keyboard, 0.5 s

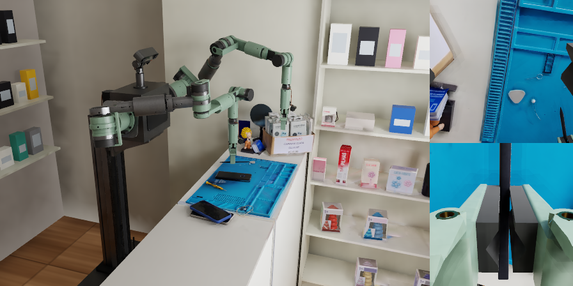R 85 757 1839, 1 100 0, 3 0 -100, 5. L 336 614 1912, 0 100 -1, -24 -1 -97, 73. Camera 804, 0 34 94, 100 0 0

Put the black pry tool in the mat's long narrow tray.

R> d7 r1 s12 q3 x5 L> z2
